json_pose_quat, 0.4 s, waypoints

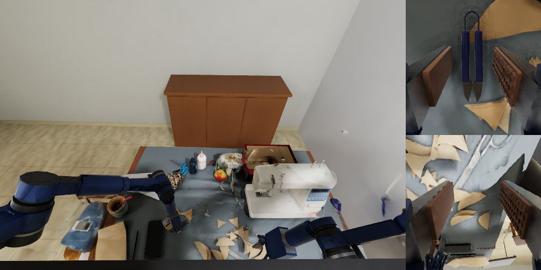R 198 -204 144, 0 34 -94, -100 0 0, 44. L 345 139 24, 0 0 -100, 87 48 -1, 38. Base. Camera 21 2 952, 73 0 -69, 0 -100 -1
{"right": {"position": [0.198, -0.204, 0.144], "rotation": [0.123, -0.698, 0.695, 0.123], "gripper": 0.044}, "left": {"position": [0.345, 0.139, 0.024], "rotation": [0.000, -0.508, -0.861, 0.003], "gripper": 0.038}, "base": [0.000, 0.000, 0.000]}

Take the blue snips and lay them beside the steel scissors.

{"right": {"position": [0.198, -0.205, 0.144], "rotation": [0.122, -0.699, 0.694, 0.121], "gripper": 0.043}, "left": {"position": [0.344, 0.140, 0.018], "gripper": 0.037}, "base": [0.000, 0.001, 0.000]}
